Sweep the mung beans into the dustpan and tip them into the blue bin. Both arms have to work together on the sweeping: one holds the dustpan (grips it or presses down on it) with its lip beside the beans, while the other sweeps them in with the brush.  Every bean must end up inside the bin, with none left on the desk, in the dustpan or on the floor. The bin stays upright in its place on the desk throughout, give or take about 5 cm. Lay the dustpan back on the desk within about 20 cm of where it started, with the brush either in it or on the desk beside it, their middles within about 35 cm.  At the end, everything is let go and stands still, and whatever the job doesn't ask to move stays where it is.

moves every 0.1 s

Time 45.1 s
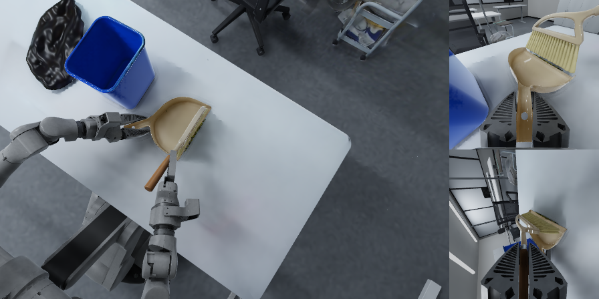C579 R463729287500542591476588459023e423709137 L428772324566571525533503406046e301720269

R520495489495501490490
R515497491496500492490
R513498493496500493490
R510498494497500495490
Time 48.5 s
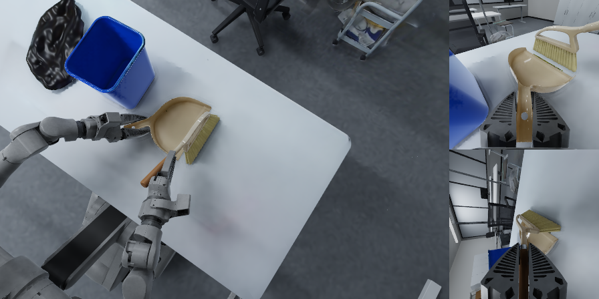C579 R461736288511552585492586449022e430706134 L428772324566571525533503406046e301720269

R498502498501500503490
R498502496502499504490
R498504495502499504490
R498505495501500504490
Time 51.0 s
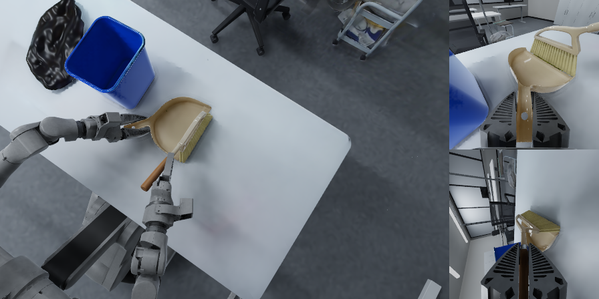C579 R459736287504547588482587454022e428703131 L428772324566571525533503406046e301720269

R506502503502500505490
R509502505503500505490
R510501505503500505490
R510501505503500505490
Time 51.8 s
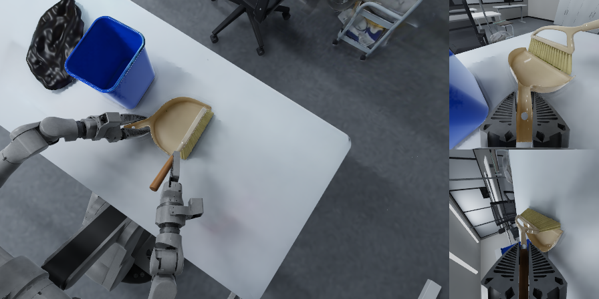C579 R463736288497539592469587462022e429705133 L428772324566571525533503406046e301720269

R500501491503500505490
R500501491503500505490
R501501491503500505490
R503501496502500504490
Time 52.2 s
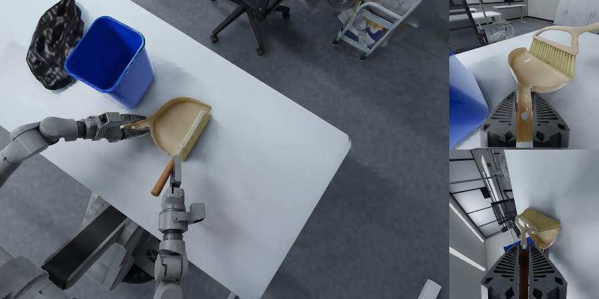C579 R463737285494535593463586465022e428703132 L428772324566571525533503406046e301720269

R506501501502500504490
R508500504502500503490
R510500505502501503490
R510500505502501503490
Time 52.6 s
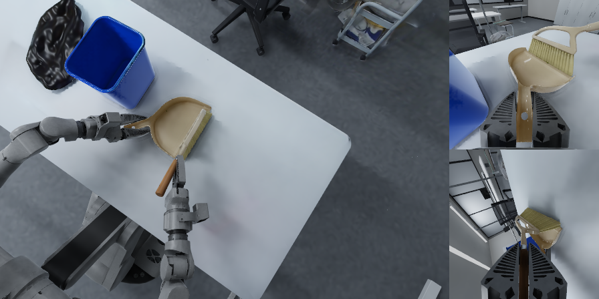C579 R466737285493533594458585467022e429704133 L428772324566571525533503406046e301720269

R508500506503500503490
R504499502502500502490
R501499497502500502490
R499498495
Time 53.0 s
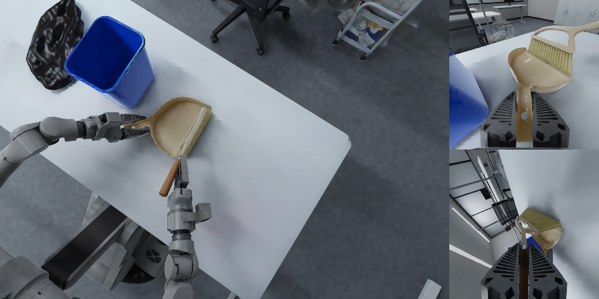C579 R467738285492530595455584469022e430705133 L428772324566571525533503406046e301720269

R498498494
R498498496501500501490
R498498496502500502490
R499498495
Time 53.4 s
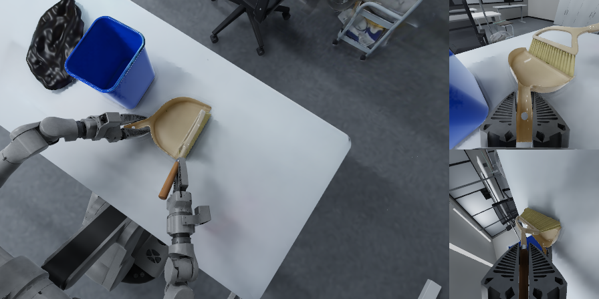C579 R466738283491529595454584470022e429704132 L428772324566571525533503406046e301720269

R499498496
R499498498
hold
hold
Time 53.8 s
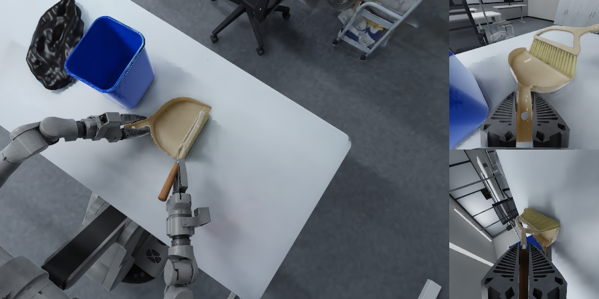C579 R466738282491528595453583471022e428704132 L428772324566571525533503406046e301720269

Re497503502
R501498500e497503502
hold
R500498501
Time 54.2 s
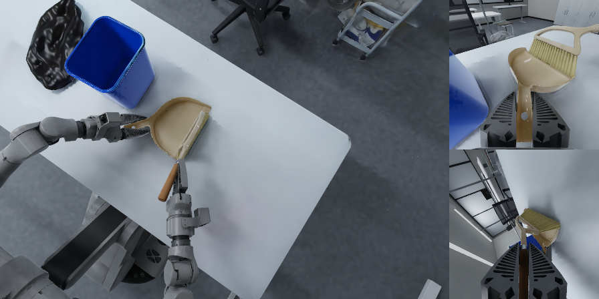C579 R466738282491528596453583471022e427704132 L428772324566571525533503406046e301720269

hold
hold
hold
hold
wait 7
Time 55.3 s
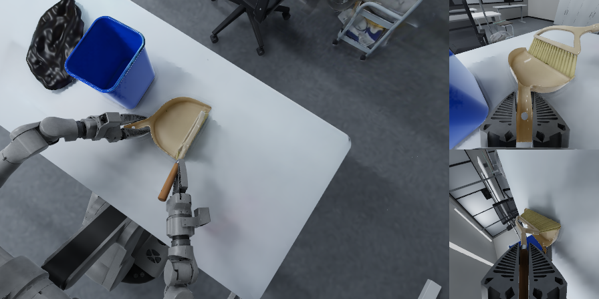C579 R466737282491528596453584471022e427704133 L428772324566571525533503406046e301720269

R501500503
R502500506
R502500508
R503502507
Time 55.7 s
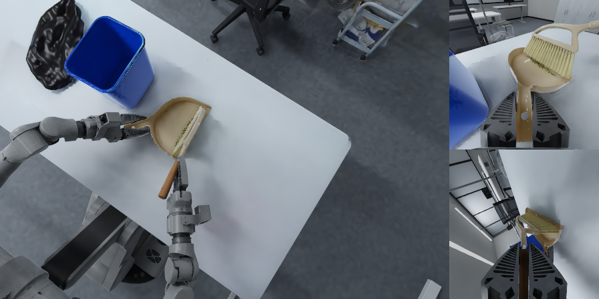C579 R467736285491528596454584471022e428706134 L428772324566571525533503406046e301720269

R503502507
R503502507
R499501502
R496501498
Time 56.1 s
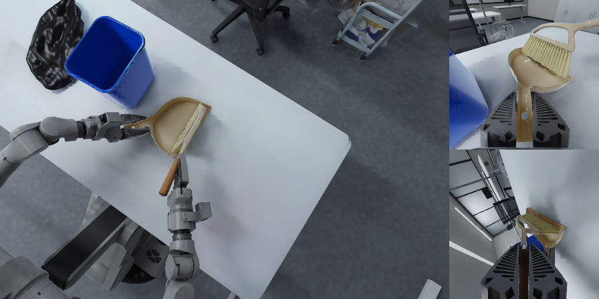C579 R466736286491528596454584471022e429706135 L428772324566571525533503406046e301720269

R492501495499500500490
R492501494
R493499501498501498490
R494499508497501497490
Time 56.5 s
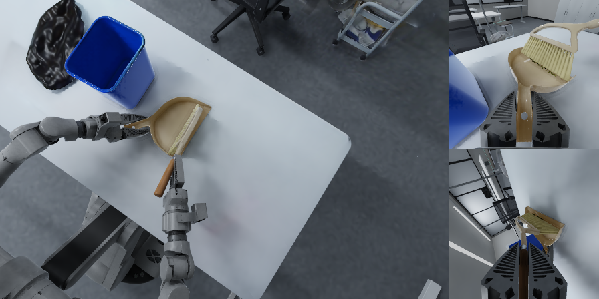C579 R463735286491530595456585470022e427705133 L428772324566571525533503406046e301720269

R492496508496501496490
R493493506496501494490e492502502
R495486503495501490490e493499499
R499481501493502487490
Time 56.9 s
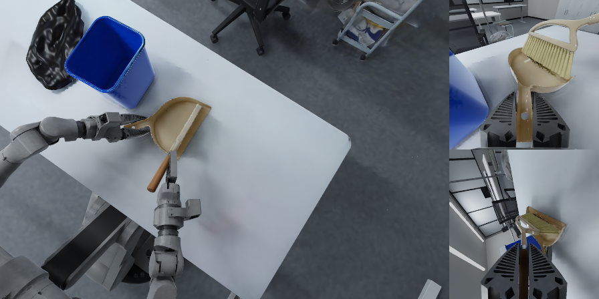C579 R461731288496537593467587464022e426706134 L428772324566571525533503406046e301720269

R511485493492502486490
R520492487492501488490
R520499487493501490490
R516500490495500492490
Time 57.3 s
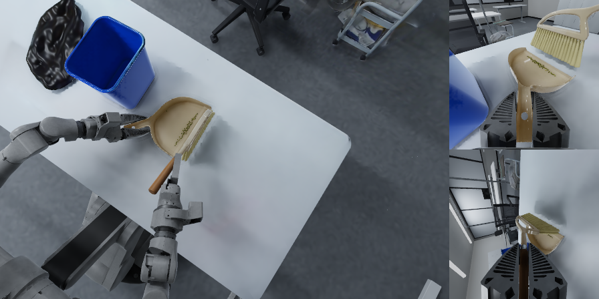C579 R468727284504546589481588456022e429704132 L428772324566571525533503406046e301720269

R513501491496500494490
R510502492496500495490
R507502494497500496490
R506502495498500497490
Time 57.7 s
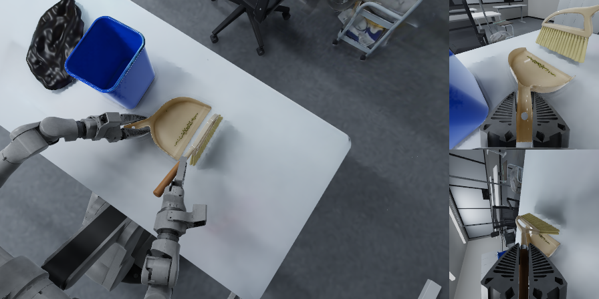C579 R472727282508549587487587452022e431703131 L428772324566571525533503406046e301720269

R505502496498500497490
R504502496498500497490
R504501496498500498490
R504502496498500498490
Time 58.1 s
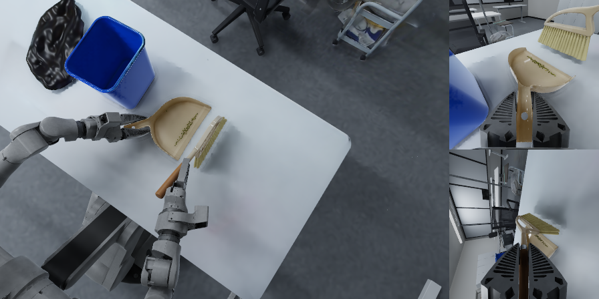C579 R474727280510550586491586450022e432702131 L428772324566571525533503406046e301720269

R503501497
R502501498499500499490
R500502498e505495496
R500502499e504495496
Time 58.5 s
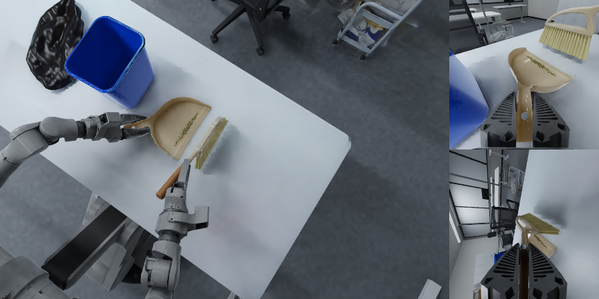C579 R474727280510551585492586449022e433702131 L428772324566571525533503406046e301720269

hold
hold
hold
hold
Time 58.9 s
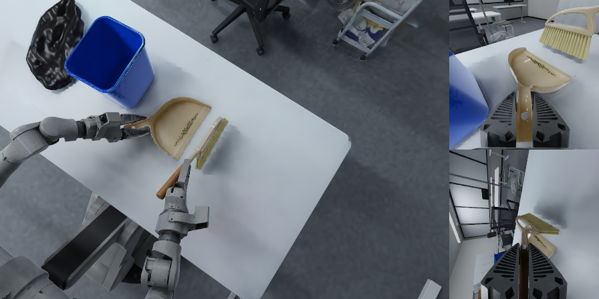C579 R475727280510551585492586449022e434701130 L428772324566571525533503406046e301720269

hold
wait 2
R503507498497498493490 L500500500500500500490
R505513497495496485490
R503517497493494482490 L500498500499500498490
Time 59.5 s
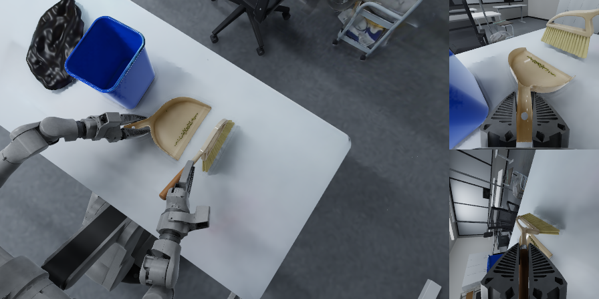C579 R478731279515553583504584445022e435700129 L428771324566571525533503406045e301720269

R501517497493493482490 L499496500498500496490
R502517497493493482490 L505488497497500493490
R502518496494493482490 L510481494497500492490
R503517496494494484490 L517473492499500493490
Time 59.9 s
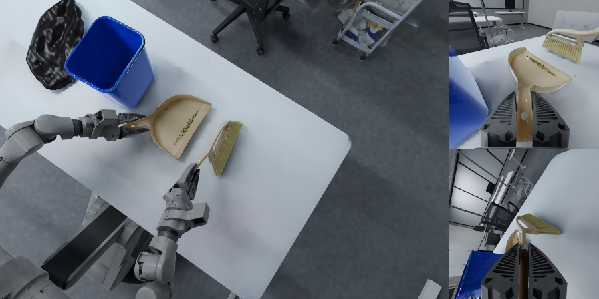C579 R480737278523556580530574440022e437697128 L430766324571566523534497406045e300720266

R503517496494495486490 L521468491501500494490
R503514497495496488490 L520470491501500495490
R503514496496496488490 L519470494502499495490
R504515496495495488490 L520469494502499495490
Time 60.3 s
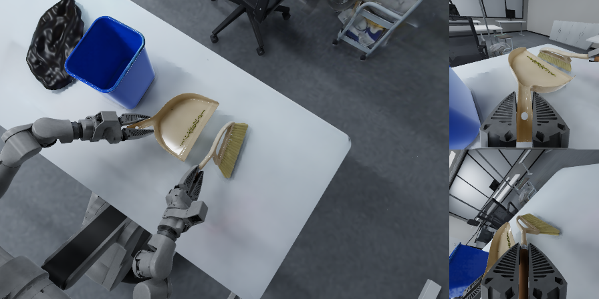C579 R483742276529556578545564438022e438696127 L437755320575561524533496406045e305723265

R504515495495495489490 L519470494502499495490
R505515496495496488490 L519470495502499495490
R505517495495496487490 L520469494502499495490
R506514495495496488490 L519470495502499495490
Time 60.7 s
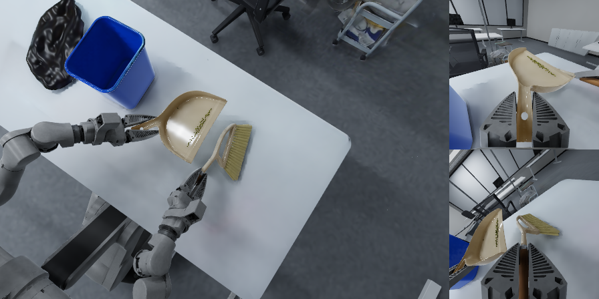C579 R485747275534555576559550437022e439694126 L445744316579555526534496406045e311725266

R508514495495496488490 L516467499503500495490
R509517495495495486490 L514464502503500495490
R507514495496496489490 L510470503503499496490
R507512495496497490490 L500473510504499497490
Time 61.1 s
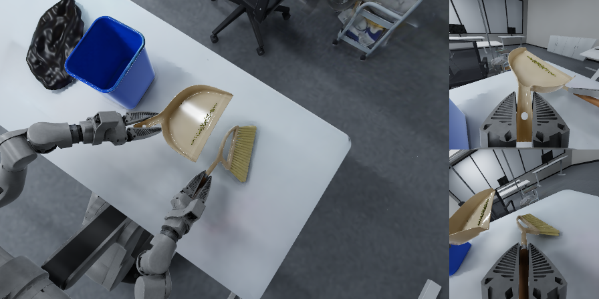C579 R489752273539554575570535438022e441693126 L449733317582549528534498406045e315726268

R508512495496497488490 L492472518504499498490
R509513495496497488490 L489470520505500498490
R510512496496496488490 L489470519505500498490e482488524
R511512497496496488490 L488470520505500499490e479484529
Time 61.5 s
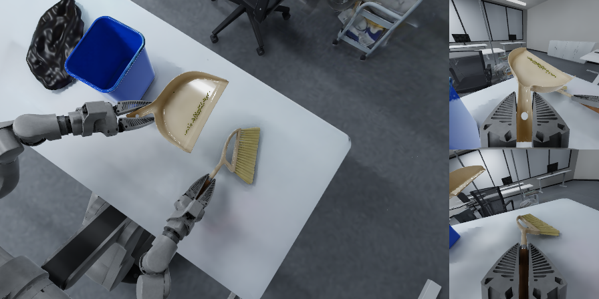C579 R492758270544551573577519440022e442692126 L446722324584544531533501406045e311723273

R511512497496496488490e500503502 L485470527506499499490
R508506499498498492490e498503502 L490481519505499500490
R506508498498499493490 L491482516504500499490
R506512498498499491490 L488476519505500498490
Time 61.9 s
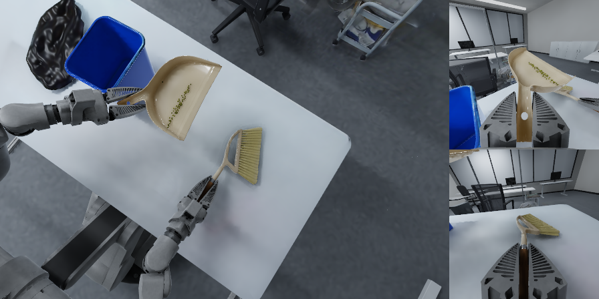C579 R495762269548549573581508442022e442693126 L441714332584541534535507406045e305718281

R508514498498499489490 L486471522506500497490
R507506500499499493490 L493481511503501498490
R504506501500500494490 L489489513502500499490e480485507
R502510502500500492490 L481491520503500500490e470480504
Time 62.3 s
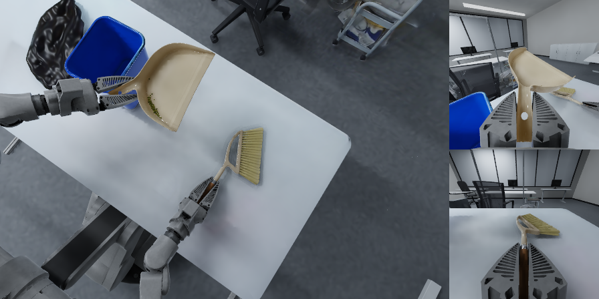C579 R495767269551545573582498443022e441696128 L436706338586538536535510407045e299714283

R503514501499500492490 L474492530505498500490
R505508502500501494490 L475496524
R504504502501501497490 L473499524502499501490
R503503501 L472500524502499501490e470477492
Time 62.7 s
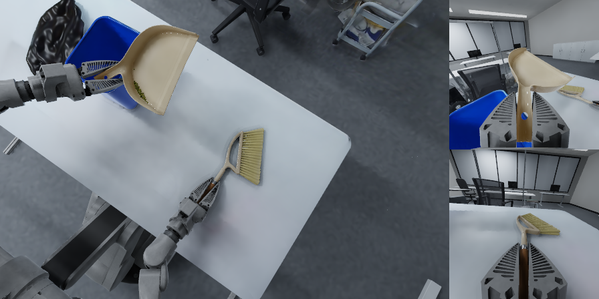C579 R496771269554542573582493443022e439699129 L425704349585536539536514408045e288707281

R501502501 L482501516e477481494
R500501501500500499524 L482502515502500501490
R500500501500500499524 L477499519
R500499501500500499523 L472499525502499500490
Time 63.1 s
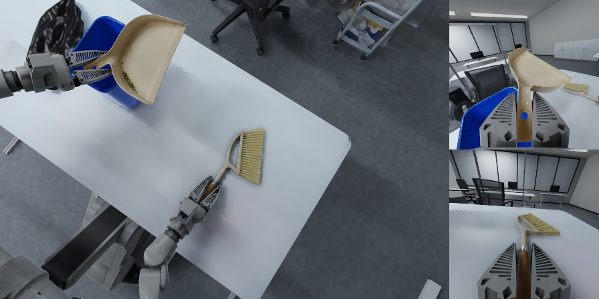C579 R496771269555542573582492443042e439699130 L416703357584535540537517409045e281701278

R500499501500500499505 L482501517
L482501516502499500490
L477498521
L472499525502499501490
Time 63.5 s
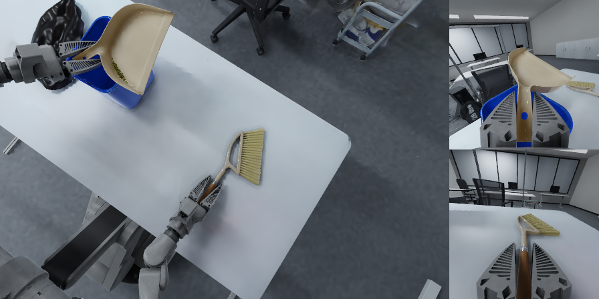C579 R496771269555541573582492443045e439699130 L407703365584535542538519409045e277698275

L482500517
L482500516502499500490
L477498521503499500490
L472498526503499500490
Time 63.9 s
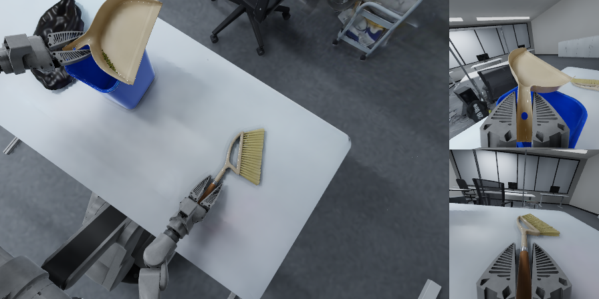C579 R496771269555541573582492443045e439699130 L399702373583534544539522411045e275696274

L481499517
L481499517502499500490
L477498521
L472497526502499501490
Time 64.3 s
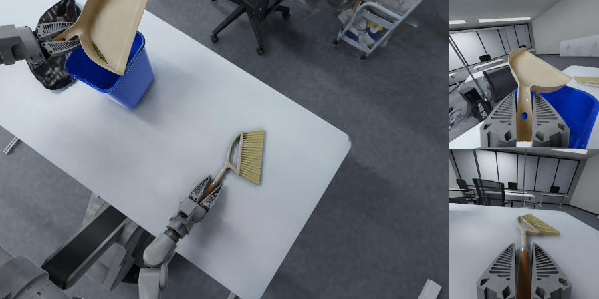C579 R496771269555541573582492443045e439699130 L390702381582533546540523411045e273694274

L481497517
L482497517503499500490
L478497521503499500490
L475497523
